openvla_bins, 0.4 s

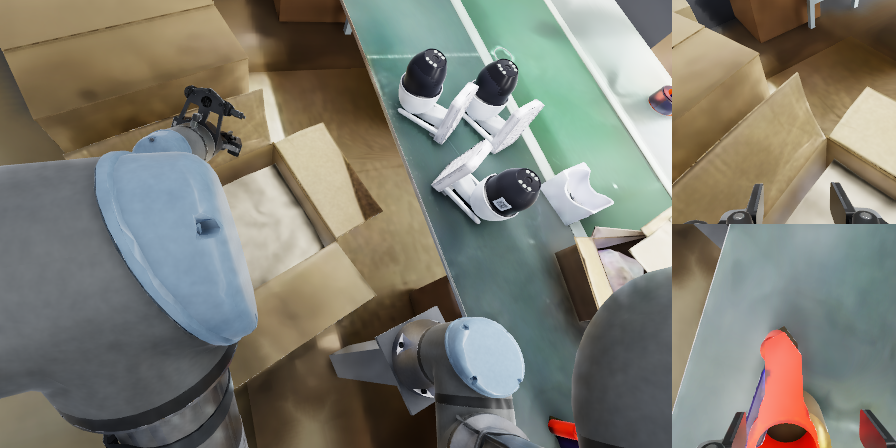R 534 395 606, -21 37 91, 79 -48 38, 78. L -264 -209 777, -5 -38 92, 91 37 20, 48. Camera 736, 21 -37 -91

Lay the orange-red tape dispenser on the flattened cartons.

128 128 128 128 128 128 227 129 128 128 128 127 128 141
